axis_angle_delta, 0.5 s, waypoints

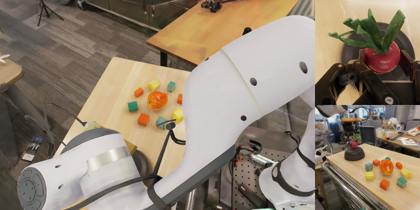R 540 132 95, -14 -50 -86, -96 27 0, 56. Camera 384 329 722, 15 -57 -81, -97 -26 0

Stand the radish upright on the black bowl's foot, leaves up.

position: 1.3 4.6 8.1; rotation: -0.18 -0.35 0.92 0.5; gripper: 7.4
